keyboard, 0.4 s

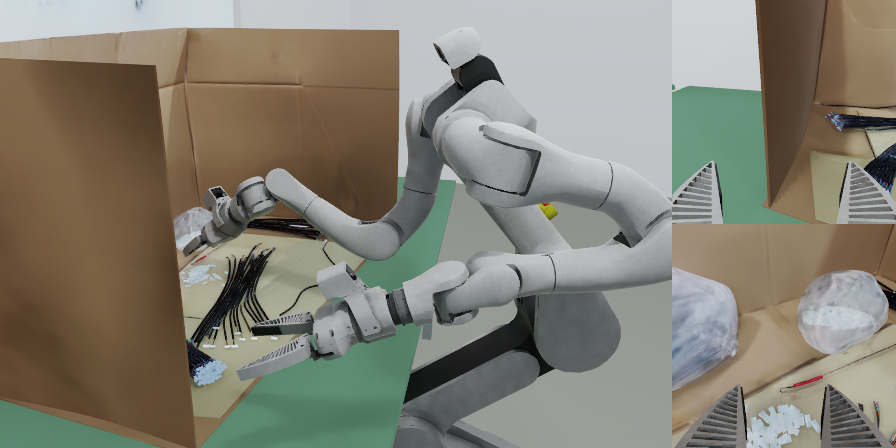R -373 651 1591, -55 62 56, 71 -2 71, 77. L -138 542 885, -94 34 4, 4 -1 100, 119. Base. Camera 718, 0 34 94, 100 0 0

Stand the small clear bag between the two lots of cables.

R> a13 r54 w39 i2 e11 j2 z43
